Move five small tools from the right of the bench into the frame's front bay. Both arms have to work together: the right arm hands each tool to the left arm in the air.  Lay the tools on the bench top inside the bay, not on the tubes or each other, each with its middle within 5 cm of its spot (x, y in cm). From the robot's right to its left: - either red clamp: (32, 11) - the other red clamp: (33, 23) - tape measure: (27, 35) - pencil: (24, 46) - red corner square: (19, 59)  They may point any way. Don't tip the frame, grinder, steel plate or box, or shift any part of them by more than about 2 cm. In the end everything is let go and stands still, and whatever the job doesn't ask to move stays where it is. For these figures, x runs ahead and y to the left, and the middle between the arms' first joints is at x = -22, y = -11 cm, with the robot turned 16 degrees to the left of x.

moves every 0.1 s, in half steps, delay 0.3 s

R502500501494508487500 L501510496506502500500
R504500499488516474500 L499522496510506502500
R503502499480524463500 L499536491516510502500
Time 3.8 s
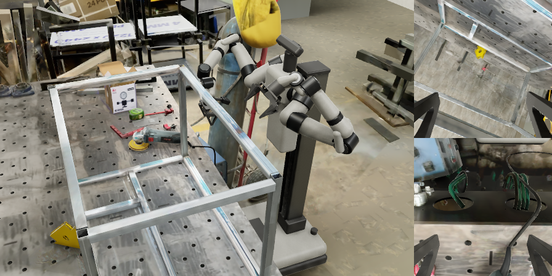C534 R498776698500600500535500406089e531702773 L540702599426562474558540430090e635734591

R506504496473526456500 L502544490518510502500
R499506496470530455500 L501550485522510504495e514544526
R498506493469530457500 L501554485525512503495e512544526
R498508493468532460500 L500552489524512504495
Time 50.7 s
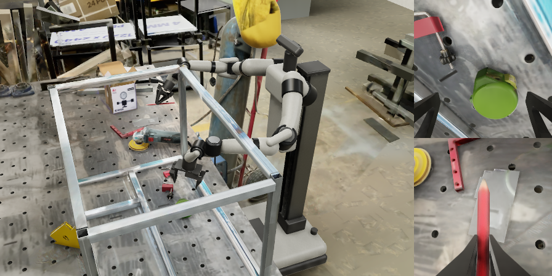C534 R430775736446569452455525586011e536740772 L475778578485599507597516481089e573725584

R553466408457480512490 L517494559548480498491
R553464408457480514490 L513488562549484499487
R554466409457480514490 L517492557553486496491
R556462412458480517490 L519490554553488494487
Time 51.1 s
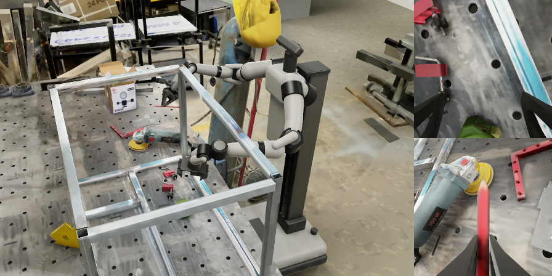C534 R441767717452548427442545568011e544750771 L479778593484591539599517500074e578727582

R556460416459482519490 L518486556551490493492
R560460418458482521490 L518482556551492493487
R562464418460482522490 L519480554554494492491
R560468422462482522490 L521482552555494490489
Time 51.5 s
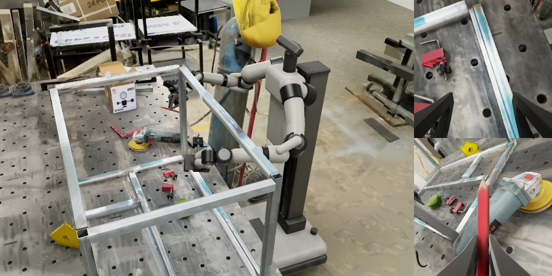C534 R452760699459518410428554544011e552761767 L483775606483570569599511513057e582732582

R560464424463484525490 L522482555555496490493
R562462425464484527490 L521478559554498492500
R563462427464484527490e520526473 L519476558554498492500e516532510
R562464429465486526490e513522471 L520474563557498491500e517534512
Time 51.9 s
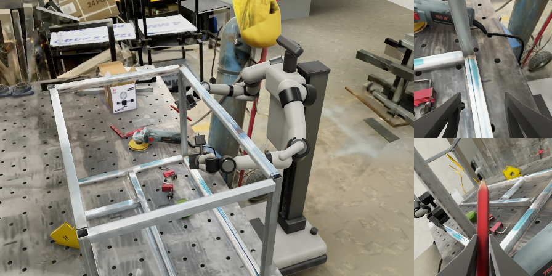C534 R464754683471486405416551519011e559769761 L487770617483539591598500519041e586738583

R563466427467486526490 L516476566557496491500
R560468428469488527490 L513478569552496491500
R553468430470490525490 L512480572548496492500
R536478443478492520490 L504484559530496494500
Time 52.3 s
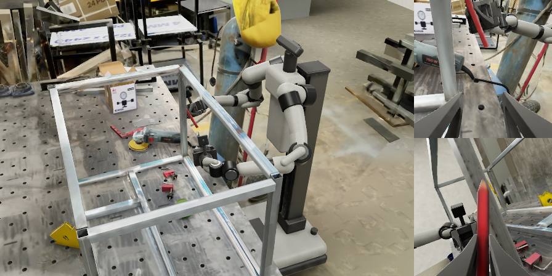C534 R478748667486459410407536497011e563775754 L491763629483501598598488517041e589746585

R523486453486494514490 L499490544517498495500
R506490477495500509490e487500489 L494494521508498496500
R502490490e489498500 L495496507
R498494499
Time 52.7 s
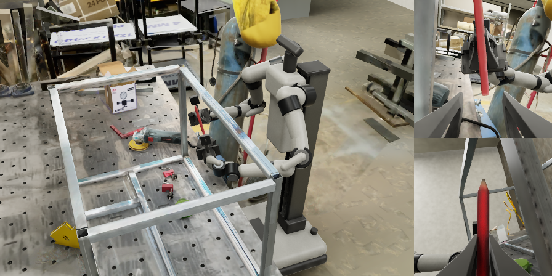C534 R487745655498444417404523487011e564779746 L493761641481479596597481515041e592752589

R496496499
R496496499
R496496499
hold
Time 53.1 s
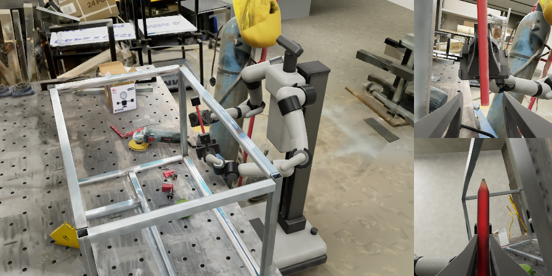C534 R488744653499442418403521486011e563779744 L492760642481478596597481515041e591753589

hold
hold
hold
L496490522500502500500
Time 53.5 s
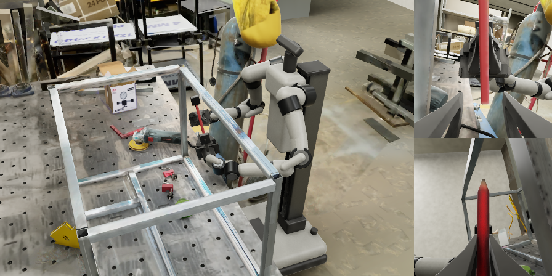C534 R488743653499443418403521486011e562779744 L492760642480478595597480515041e591753589

L492480544
L491476554
L488478549499502502500
L490488539
L492490533
L496494518497500501460
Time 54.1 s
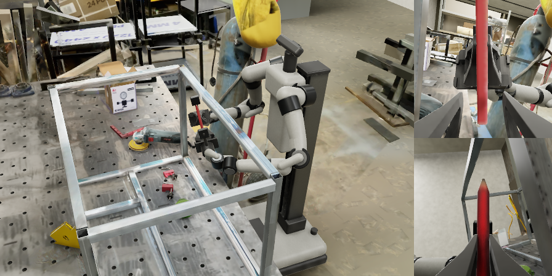C534 R488743653499443418403521486011e562779744 L490756651481477595597478514041e589754590

L500498506497502501460
L498500499497500501475
L500500500497500501489
L500500500499502502489
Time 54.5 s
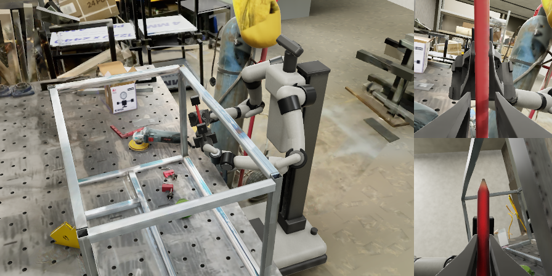C534 R488743653499443418403521486011e562779744 L489755655481477595597478514012e588755591

L500502500499502502489
hold
hold
hold
hold
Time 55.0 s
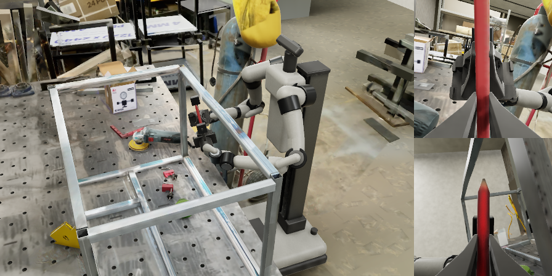C534 R487743653499443418403521487011e562779744 L489755655481477596597479514012e588755592

R502500501500498500530
R502500501500498500530
R500500500500500500523
hold
hold
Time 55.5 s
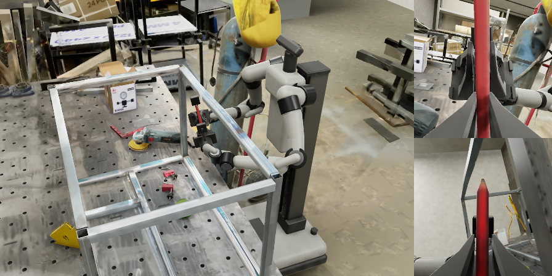C534 R487743653499443418403521487036e562779744 L489755655482477596597479513012e587755592

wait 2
R500518528 L502504471493496495490
R500536553 L506510443488496493490
R493558583505508493500 L506516407475492487490
R490568597509512488500 L506514391470490483490
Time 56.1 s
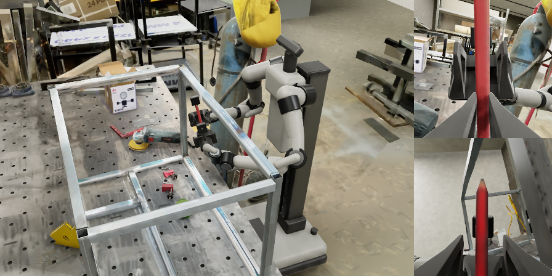C534 R487743655500443418403520486040e564779746 L490756655482478596597479513012e589753590

R479558599516524485500 L506518383465488479490
R471544592522534480500 L508518384463488478490
R465534583526540475500e552472551 L507520381463486478490e522444474
R463536578527540474500e546472544 L505520381463486478490e516452480
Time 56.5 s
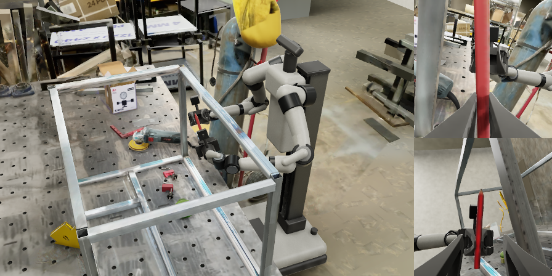C534 R483755674487449415404526498040e572776753 L491760635475500597593471524012e593743583

R461536573529536474500 L505524387464484476490
R457532572529536474500 L507530388465484474490
R450532567532536477500 L502520384463482478490
R446530566534536478500 L501516386463480478490
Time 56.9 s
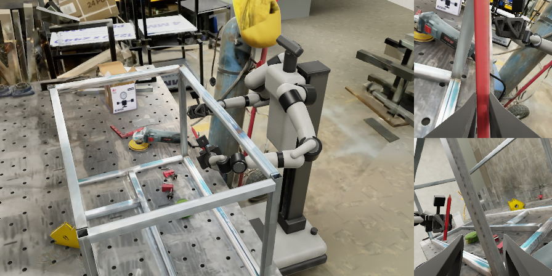C534 R474761692455470416413538533040e580772761 L492764612468528590584465541012e596731578

R437530562536532477500 L501516387465478479490
R428526557537528480500 L498520389465476479490e487486500
R414522549542520483500 L497524392466474477490e482496502
R404526548545516482500 L493520397469474480490
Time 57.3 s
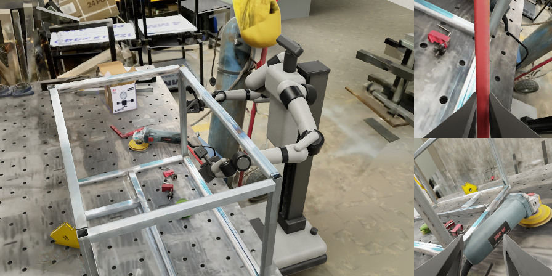C534 R463768706431499427433539563040e578768765 L492769588463555575571465561012e595724577

R398522533546506485500 L493518402470474483490
R399522521543500486500e376420531 L493522402470472483490
R401518515540496489500e380412520 L491528403468470482490
R407512511539492493500 L488528404468470482490
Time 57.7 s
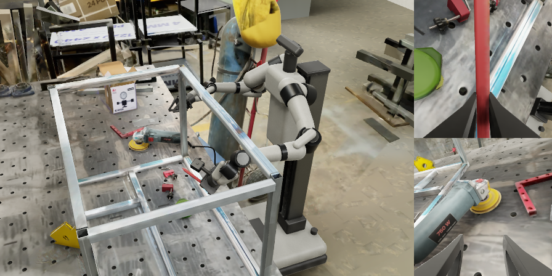C534 R444774715426529439445526579040e562761770 L493775566462576552553472580012e591721577

R411510504534492495500 L486530410469472485490
R414510496530490494500 L485532412471472485490
R421512488521492495500 L489542426475476487490
R429514478513494498500 L488546440479480488490e433520531
